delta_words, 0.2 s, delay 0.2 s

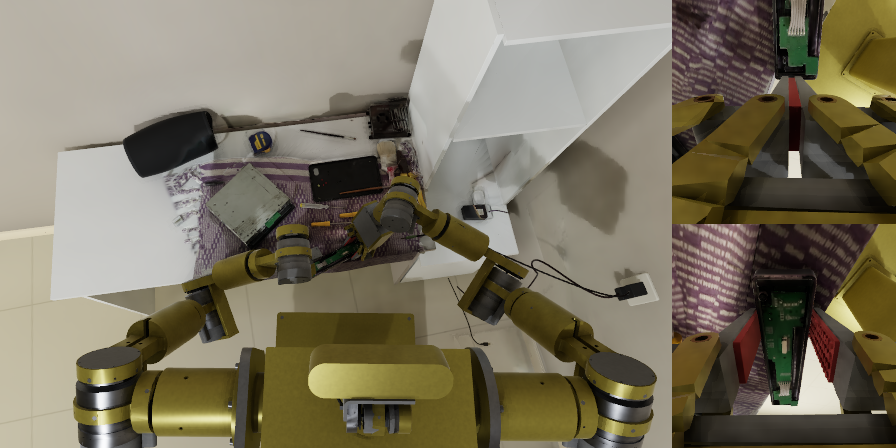R 56 1224 319, -28 95 -13, 47 2 -88, 37. L -76 1195 254, 0 100 0, 47 0 -88, 0. Camera 1241, 1 95 30, 100 -1 0

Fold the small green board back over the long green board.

R right 0 close 13 L right 3 down 17 away 1 tipaway 0 open 1
